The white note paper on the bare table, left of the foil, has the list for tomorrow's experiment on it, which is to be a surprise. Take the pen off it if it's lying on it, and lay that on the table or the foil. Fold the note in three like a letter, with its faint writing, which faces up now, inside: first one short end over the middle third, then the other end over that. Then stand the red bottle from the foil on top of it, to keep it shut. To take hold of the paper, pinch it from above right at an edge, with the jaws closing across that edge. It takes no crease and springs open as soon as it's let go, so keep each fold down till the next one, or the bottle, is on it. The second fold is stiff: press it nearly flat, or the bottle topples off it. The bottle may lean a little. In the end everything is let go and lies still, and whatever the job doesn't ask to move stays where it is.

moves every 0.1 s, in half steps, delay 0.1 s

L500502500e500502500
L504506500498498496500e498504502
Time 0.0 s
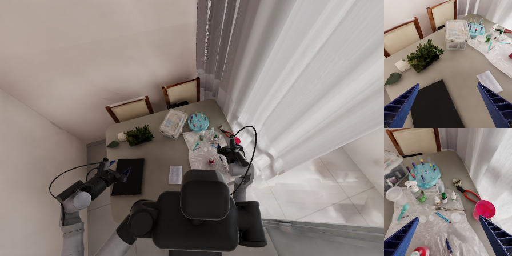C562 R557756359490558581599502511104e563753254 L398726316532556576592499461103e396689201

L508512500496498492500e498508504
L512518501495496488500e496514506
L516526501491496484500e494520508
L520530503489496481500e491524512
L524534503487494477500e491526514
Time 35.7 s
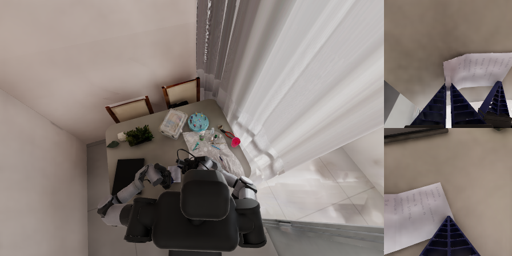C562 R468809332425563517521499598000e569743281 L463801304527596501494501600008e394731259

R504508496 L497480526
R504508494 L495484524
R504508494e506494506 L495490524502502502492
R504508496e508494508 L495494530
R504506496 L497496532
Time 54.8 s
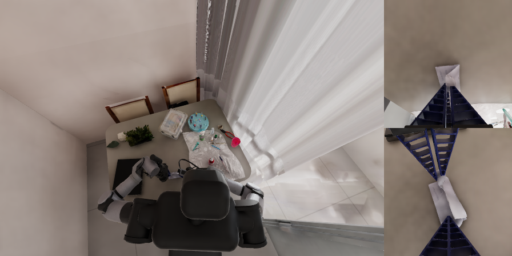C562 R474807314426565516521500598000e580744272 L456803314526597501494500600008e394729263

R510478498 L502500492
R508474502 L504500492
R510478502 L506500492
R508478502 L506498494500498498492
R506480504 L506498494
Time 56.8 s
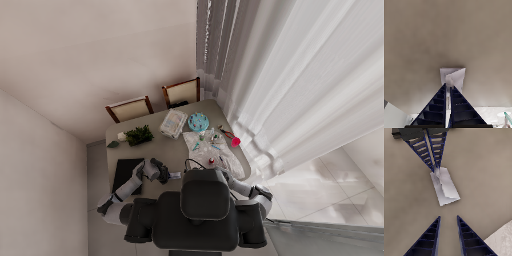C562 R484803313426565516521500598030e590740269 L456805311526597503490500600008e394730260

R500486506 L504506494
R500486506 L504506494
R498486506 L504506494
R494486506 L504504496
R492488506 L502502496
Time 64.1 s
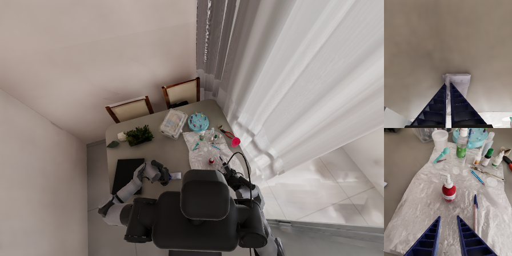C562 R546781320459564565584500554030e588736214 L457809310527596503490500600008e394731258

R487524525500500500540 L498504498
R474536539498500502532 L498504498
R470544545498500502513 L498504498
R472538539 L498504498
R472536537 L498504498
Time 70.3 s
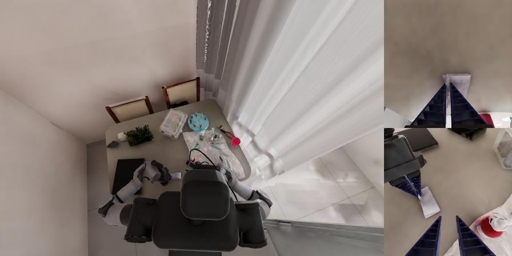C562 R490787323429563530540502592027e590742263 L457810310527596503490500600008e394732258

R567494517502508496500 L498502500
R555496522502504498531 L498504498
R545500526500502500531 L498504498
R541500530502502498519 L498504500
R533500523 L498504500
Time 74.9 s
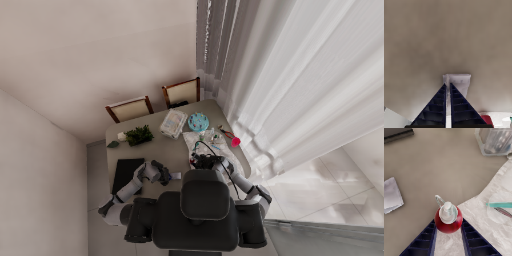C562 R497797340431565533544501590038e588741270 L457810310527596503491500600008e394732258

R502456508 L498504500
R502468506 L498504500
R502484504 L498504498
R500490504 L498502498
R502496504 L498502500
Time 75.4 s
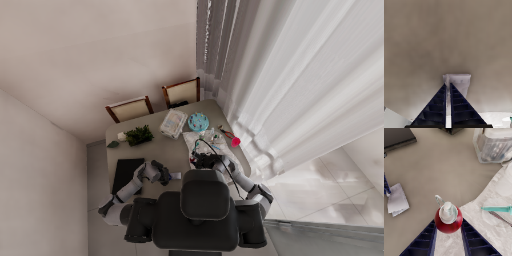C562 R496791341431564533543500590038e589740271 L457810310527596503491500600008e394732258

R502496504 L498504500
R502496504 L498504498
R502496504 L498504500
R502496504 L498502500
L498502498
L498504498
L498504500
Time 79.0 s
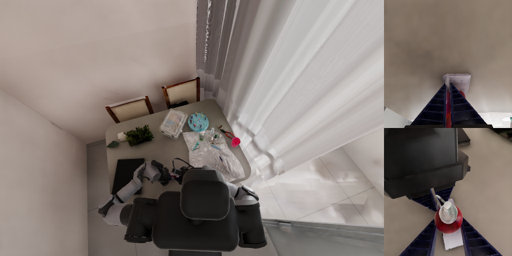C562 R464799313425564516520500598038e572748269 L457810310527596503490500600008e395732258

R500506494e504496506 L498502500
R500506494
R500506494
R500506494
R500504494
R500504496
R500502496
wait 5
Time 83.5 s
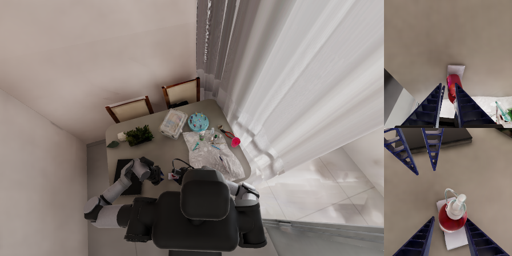C562 R464800312425564515520500598050e573746272 L446790307526596501489502599025e384717256

L496488506
L496488506
L496488506
L496488506
L496488506
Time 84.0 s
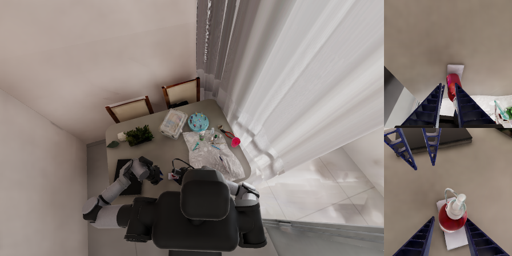C562 R464800312425564515520500598050e573746273 L445788307526596501489502599025e384716255

L496488506
L498490506
L500494506
L500494506
L500494506
L500494506
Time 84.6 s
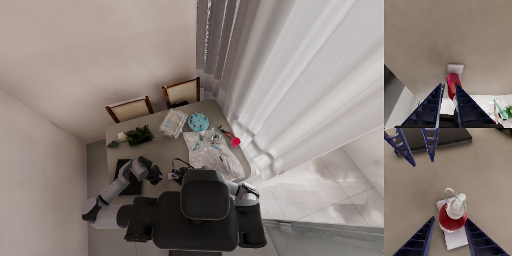C562 R464800312425564515520500598050e573746273 L445787307526596501489501599025e383715255

L500496504
hold
hold
hold
R500500500500500500516
R500500500500500500516
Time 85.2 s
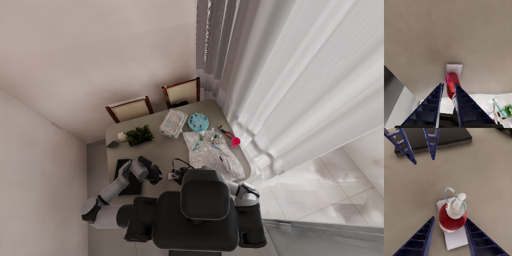C562 R464800312425564515520500598057e573746273 L444787308526596502490501599025e383715255

R500500500500500500509
hold
hold
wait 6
R500500500500500500513
R500500500500500500513
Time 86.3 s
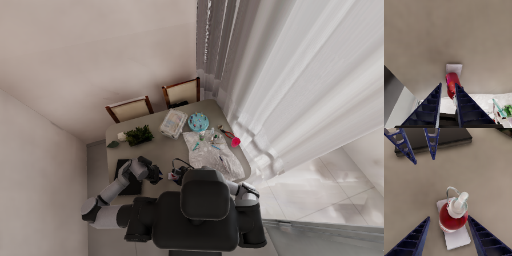C562 R464800312425564515520500598071e573746273 L444787308526596502490501599025e383715255

R500500500500500500507
hold
hold
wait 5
R500500500500500500478 L506512502500500500475
R500500500500500500478 L512522503500500500475
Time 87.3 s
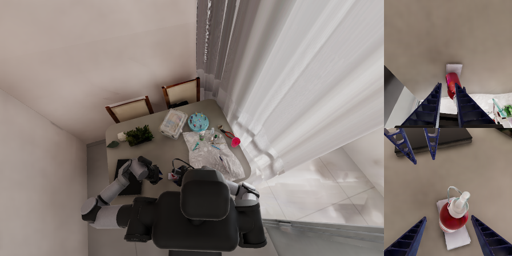C562 R464800312425564515520500598069e573746273 L445787308526597502490501599013e384716255

R500500500500500500488 L514524503500500500488
R500500500500500500490 L514522503
R500500500500500500491 L514526505
R500500500500500500495 L516528505
L516526503
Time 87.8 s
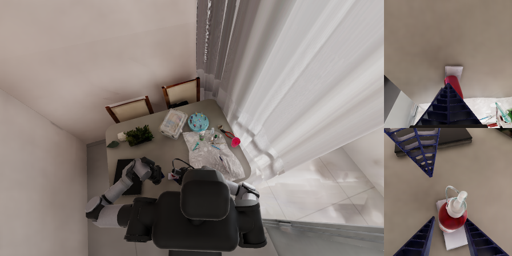C562 R464800313425564515520500598049e573746273 L448794309526597502490500599000e386720257

L516526503
L514526505
L512520503
R500502500500500500492 L512520503
R500502500500500500492 L514524503
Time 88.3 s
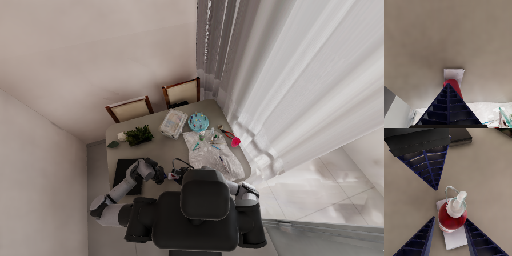C562 R464800313425564515520500598046e573746273 L451799310526597502490501599000e389725258

R500500500500500500495 L514528503
L514528503
L514526503
L512518503
R500500500500500500483 L508518502
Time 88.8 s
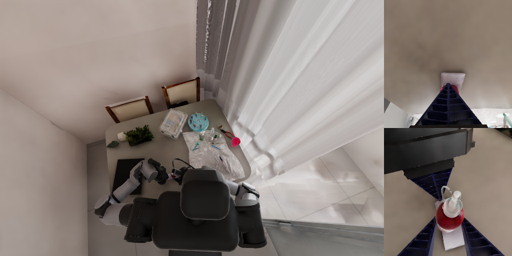C562 R464800313425564515520500598041e573746273 L454805310526597502489501599000e392729258

R500500500500500500483 L508520502
R500500500500500500486 L508518500
R500500500500500500488 L508516500
R500500500500500500489 L506514502
R500500500500500500490 L506514500
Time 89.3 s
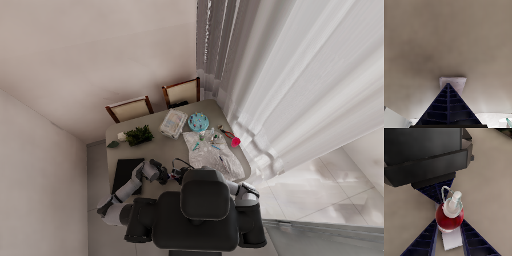C562 R464800313425564515520500598036e573746273 L455809310526597502490501599000e394730258

L504508500
R500496500 L504504500
R500492500 L504504500
R500490500 L504504500
R500490500 L502504500
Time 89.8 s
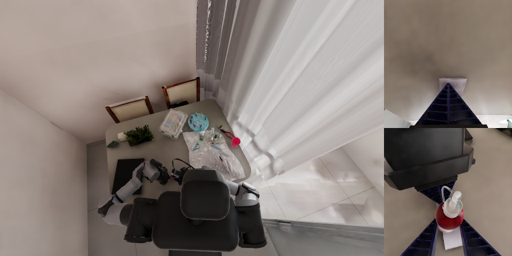C562 R464799312425565515520501598036e573746273 L455810311526597502490501599000e394731259

R500492498e506496504 L502504500
R500496496 L502504500
R498496496 L502504498
R498498500 L502502498
R498504500
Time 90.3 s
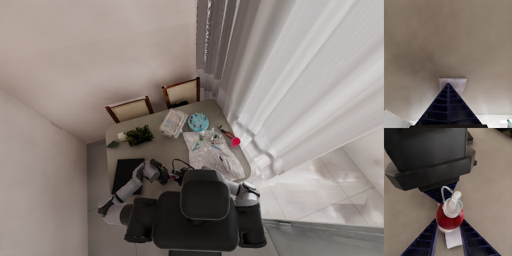C562 R464798311425565515520500598036e574745273 L455810311526597502490500599000e394731259

R500506500
R500506500
R498504502
R498506500
R498506500
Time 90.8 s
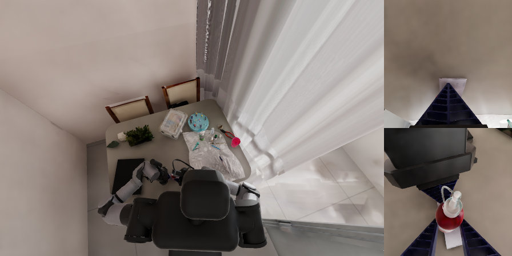C562 R464800312425564515520500598036e574746273 L455810311526597502490500599000e394731259

R498508500
R500508498
R500508498
R502506498
R502506498
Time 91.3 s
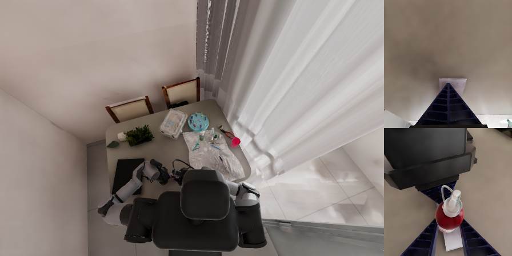C562 R463800312424564515520500598036e574746272 L455810311526597502490500599000e394731259

R502506496
R502506498
R502506498
R502504498
R502504498
R502504498
R502504498
R502504498
R502504498
R502504498
R504506496506500506490
R506506494511500513490
R508508492511502513490 L502498500
R508508492511502513490 L500494500
R508506494506500508514 L496484498500500500514
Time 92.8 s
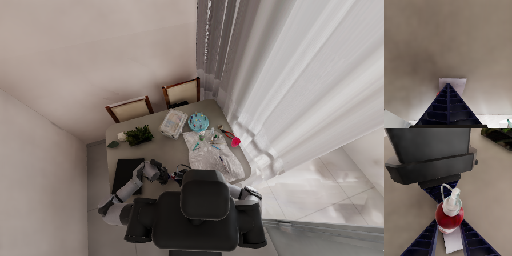C562 R464800311418554521521493598035e577747268 L455810311526597502490500599000e394731259

R506506496 L490474498500500500507
R504504498500500498496 L486472499
R500494502500500500491 L488480501
R498494502500500502504 L488480501500500500516
R498494504500500502506 L484476499500500500516
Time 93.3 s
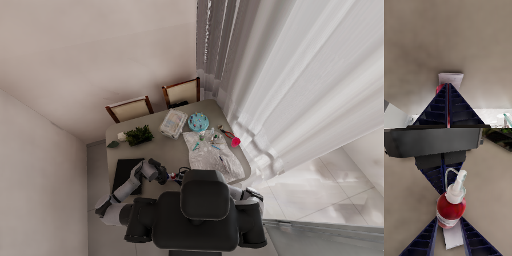C562 R465802310418554521521493598041e579746266 L454804310526596502490500599011e391728258

R500496504 L482474499500500502509
R500496502 L482474499
L484474499
L484476499
L490484500
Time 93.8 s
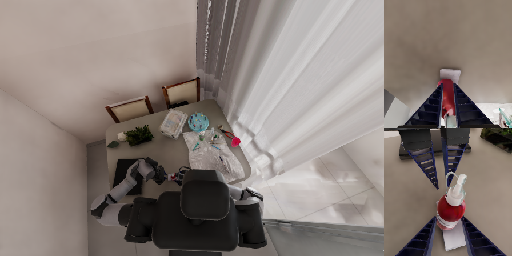C562 R464801310418553521520493598044e579746266 L450798310526597502490500600020e388724258

R500500502500500500512 L490486500500498500518
R500500502500500500512 L488482499500498500518
R500498500500500500507 L486482499500500500510
L488484499
L488486499
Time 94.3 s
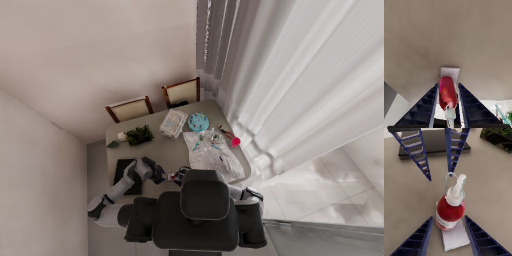C562 R464801310418553521521493598056e579746267 L448795310526596502489501599037e386721257

L490486500
L492488500
L492488500
L492490500
L492490500
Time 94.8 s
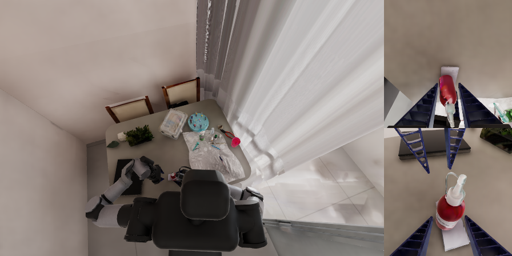C562 R464801310418553521521493598056e579746267 L446792310526596502489500599037e385719257

L494492500
L494492500
L494494498
R500500500500500500516 L494494500
R500500500500500500516 L496492500
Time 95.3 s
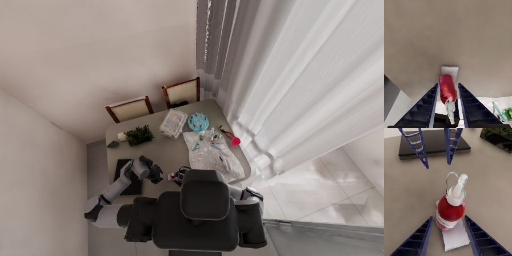C562 R464801310418553521521493598063e579746267 L445791310526596502489501599037e384717256

R500500500500500500509 L494492500
L494492500
L494492500
L494492500
L494492498
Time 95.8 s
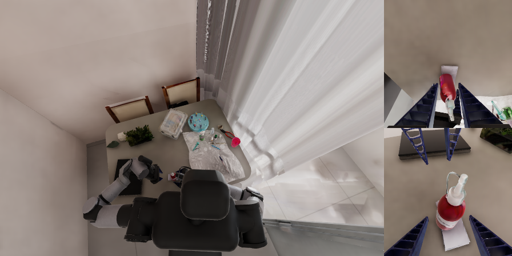C562 R465801310418553521521493598071e579746267 L444789310526596502489500599037e384716256

L494492498
L494494500
L496496500
hold
hold
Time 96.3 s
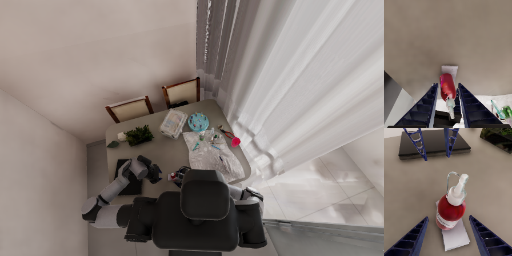C562 R465801310418553521521493598071e580746266 L443788310526597502489500599037e383716256

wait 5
R506496498
R514490497
R528480493500500500505
R536470490500500500505
R543458488500500500507
R545448486
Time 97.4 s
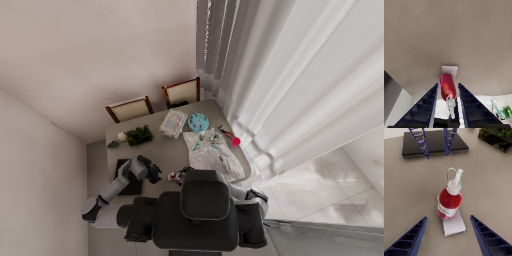C562 R473795309419554521521493598078e587743265 L443788310526597502489500599037e383715256

R538442490
R530440491
R518452495
R510466496
R504482496
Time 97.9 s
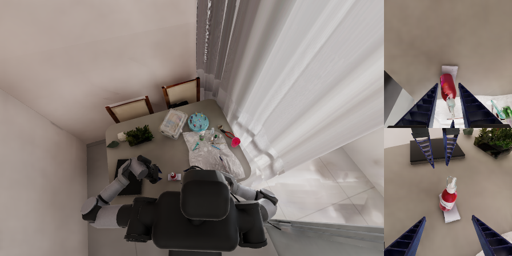C562 R480783307418554521521493598080e595739263 L443788310526597502489500599037e383715256

R500494498
hold
hold
hold
hold
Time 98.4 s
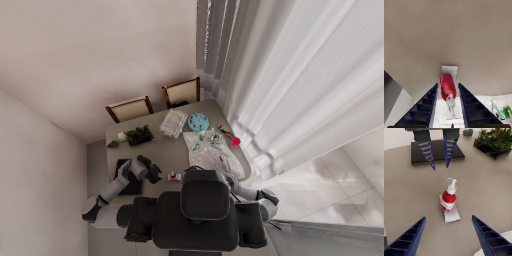C562 R480782307418554521521493598080e596738263 L443788310526597502489500599037e383715256

hold
hold
hold
hold
hold
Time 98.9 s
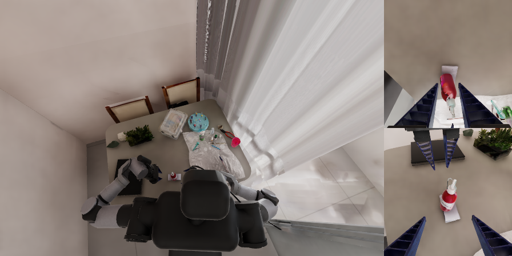C562 R480782307418554521521493598080e596738263 L443788310526597502489500599037e383715256

hold
hold
hold
hold
hold
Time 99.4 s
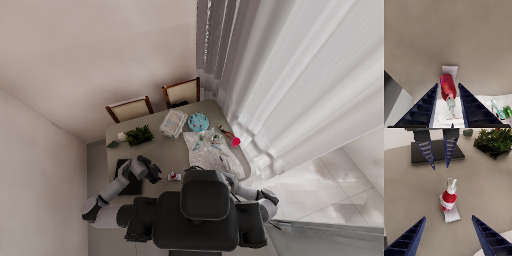C562 R480782307418554521521493598080e596738263 L443788310526597502489500599037e383715256

hold
hold
hold
hold
hold
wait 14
done
